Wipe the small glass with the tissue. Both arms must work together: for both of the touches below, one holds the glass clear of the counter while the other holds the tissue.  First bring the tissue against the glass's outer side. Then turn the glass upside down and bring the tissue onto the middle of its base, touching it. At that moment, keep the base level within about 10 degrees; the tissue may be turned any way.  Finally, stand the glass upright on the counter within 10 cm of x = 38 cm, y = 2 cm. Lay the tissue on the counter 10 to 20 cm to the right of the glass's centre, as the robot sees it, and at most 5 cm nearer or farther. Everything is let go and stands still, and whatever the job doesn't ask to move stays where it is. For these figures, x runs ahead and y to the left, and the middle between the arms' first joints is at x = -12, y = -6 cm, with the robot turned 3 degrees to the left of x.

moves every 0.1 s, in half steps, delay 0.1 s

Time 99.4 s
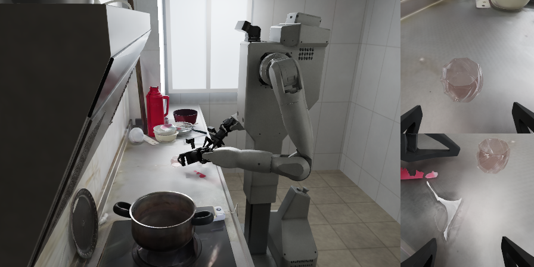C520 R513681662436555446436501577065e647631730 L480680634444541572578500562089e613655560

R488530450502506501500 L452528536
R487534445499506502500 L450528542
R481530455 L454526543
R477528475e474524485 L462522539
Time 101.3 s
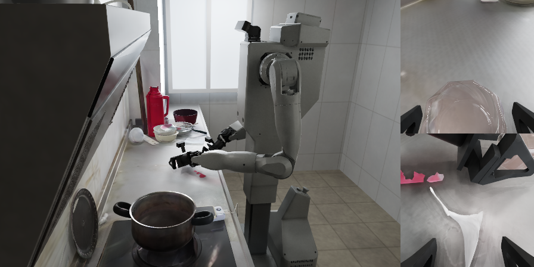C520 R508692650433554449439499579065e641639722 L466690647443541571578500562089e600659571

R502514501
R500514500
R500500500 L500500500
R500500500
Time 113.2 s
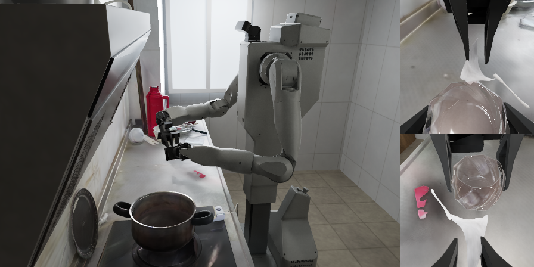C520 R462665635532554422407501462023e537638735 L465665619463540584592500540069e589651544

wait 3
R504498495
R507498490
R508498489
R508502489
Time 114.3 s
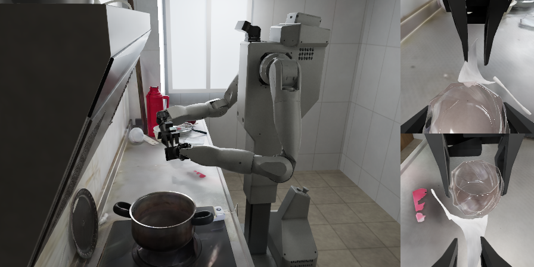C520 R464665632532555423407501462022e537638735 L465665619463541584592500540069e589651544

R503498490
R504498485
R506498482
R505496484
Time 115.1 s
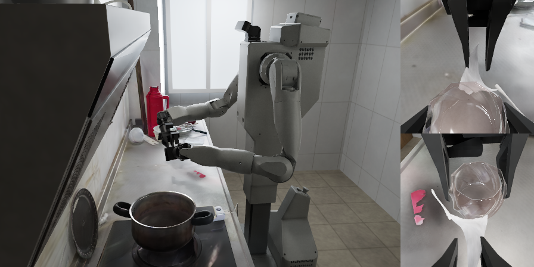C520 R463665631530556423407501464022e536638735 L464665619463541583591500541069e589651544

L502500504
R504500495
R504500495
R504500495
R504496495
R502494497
R501488498
R502480501
R495472516 L500500500498500503490
R489468532 L498500499495500506490
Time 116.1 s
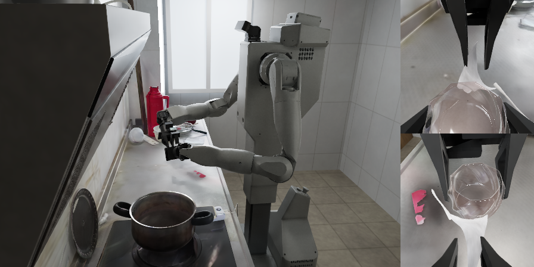C520 R464663632531556423407502463022e536637736 L465665619463540584592501540069e590651544

R485466536501502498500 L498494499486500525490
R482468539506504499500 L496490495478498541490
R489466527510506497500 L498484493471498558490
R497462513511506496500e485474526 L499486492466498565490
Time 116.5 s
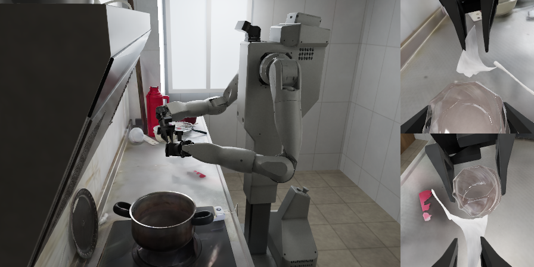C520 R461657637531557424406504465022e534634739 L463661620452538579587531538069e592650542

R502460504509506494500e482474524 L504486495463498568490
R499458504511508496500 L500484493465498569490
R498462503512508494500 L500482493465500569490
R499460502511508496500 L500484493463500568490
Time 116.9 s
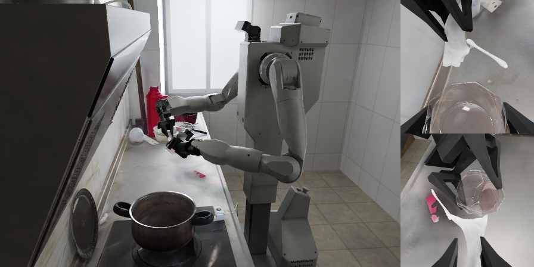C520 R462648637530560426405511470022e531630743 L464658621434528570559577525069e598649538

R499460502511506496500 L500480493465498569490
R503460502512506494500 L498478493467498570490
R502462501512508494500 L498480496465500569490
R502460501511508496500e478468519 L498484496465500569490
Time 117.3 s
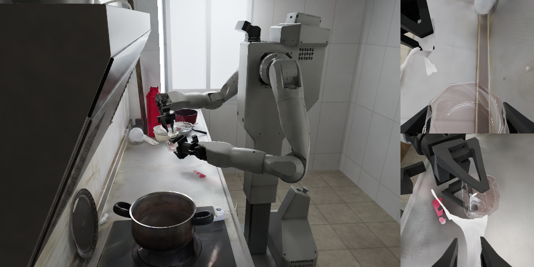C520 R463640637530564429405517476022e528627744 L464654622424509565513599502069e601647535

R503462502511506496500e474464521 L496480492465498569490
R498460506511508496500 L493476490467498570490
R494462501510508497500 L492476491465498572490
R500470490508506496500 L490476490465498572490
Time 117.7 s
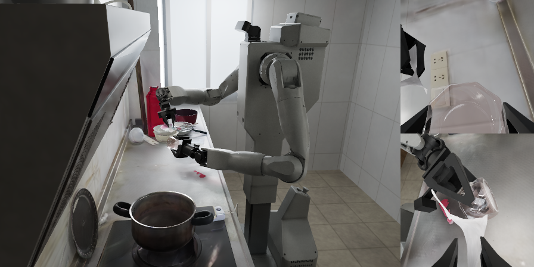C520 R464634636529568433404523482022e524622746 L465650623426486566464591479069e599646534

R504482475505502496500 L492480491465498572490
R505496464e477490487 L493482492465498572490
R510504454e481494483 L493490492465498572490
R507502455 L494492491465498572490
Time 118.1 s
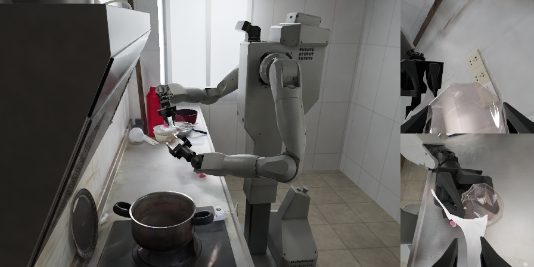C520 R466633631531569435405526482022e521621744 L465647623438468572426554460069e592646533

R499500464 L493494492467498570490
R499506472 L494494495468500569490
R499510484 L494492495477500550490e450480477
R498510496 L494494495486500532490e456476469
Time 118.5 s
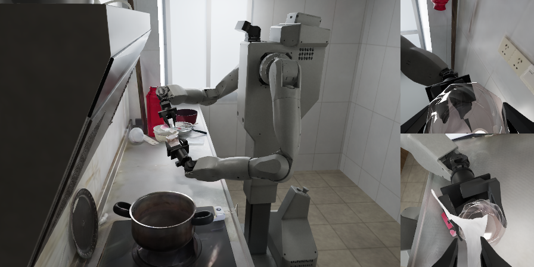C520 R467633625530569434405525482022e519621741 L465648623454460579412509453069e585645533

R497506500 L496492489489500517490
R497504500 L489492482496498509490
R497504500e498494506 L496496489
R497502500e496494505 L499498494
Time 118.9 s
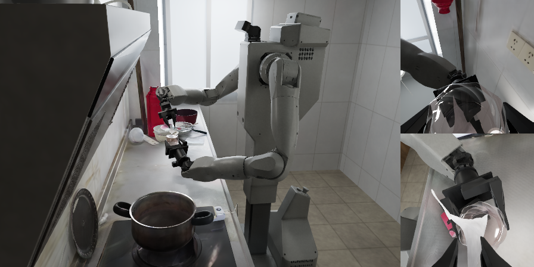C520 R466633625530569434405524483022e519622740 L464647623457460581411502454069e581643530

L499496494
R496498502 L499496494
R496498502 L499496494
L498498496
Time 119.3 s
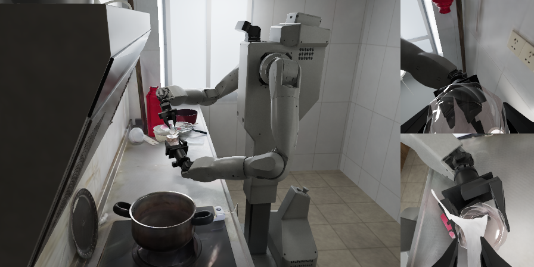C520 R467634624530569434405525482022e519621740 L464647623457460581411501454069e581643530

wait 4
R502506504
R504510505
R504512505
R505514504
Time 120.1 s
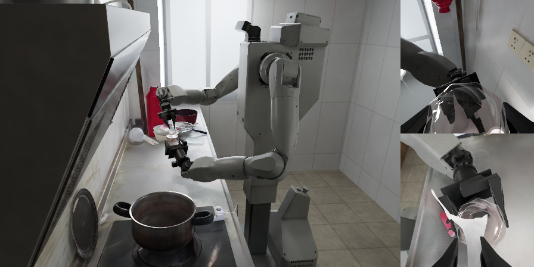C520 R466634625530569434405524483022e519621741 L464647622457459581412501453069e581643530

R505516504
R503514502
R502516501e500494510
R500518500e500492510
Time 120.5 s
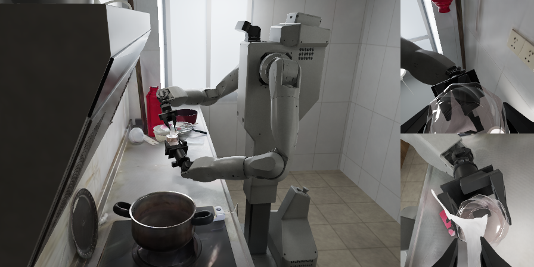C520 R467637625530569434405525483022e520621742 L464647622457459581412501453069e581643530

R500516503
R498516503
R499522502
R499522502
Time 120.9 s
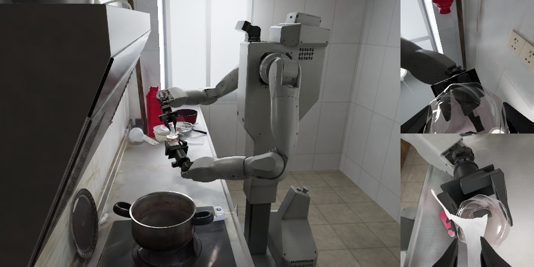C520 R467637626530568434405524482022e520621743 L464647622457460581411501454069e581643530

R500500500500500500500
R500500500 L502496501
hold
R500504500
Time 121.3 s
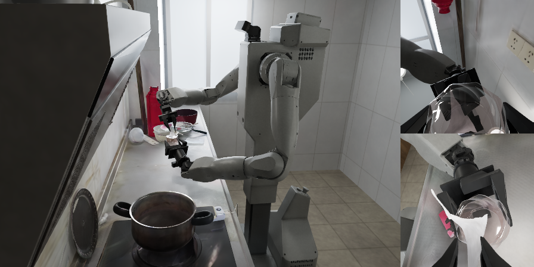C520 R467637625530568433405524481022e520621743 L464647622457460581412501453069e581643530

R500506500
R500506500
R501506496
R502506491
R503506482
R504506475 Le487484480
R505500474 Le484482475
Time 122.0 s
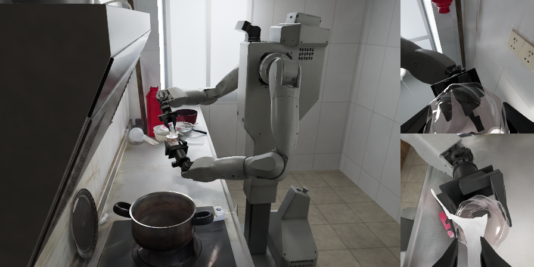C520 R467637624530568434405524482022e519621742 L464647622456459580412502453069e581642529

R506494479 L496496495
R500482513e495480519 L492494491
R497480543e501470541 L496498499
R491494588 L500504503505498486490
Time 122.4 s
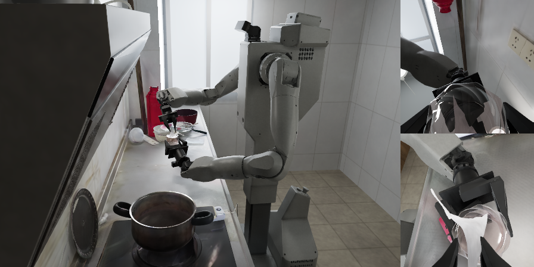C520 R468636624531568434405525481022e520619744 L464646622457459581411500453069e579640527

R483504618 L502506501510500477490e501488483
R484518626 L504508501520500455490e516488479
R491530621 L504510498527502438490
R499538580497504500500 L504508498532502429490
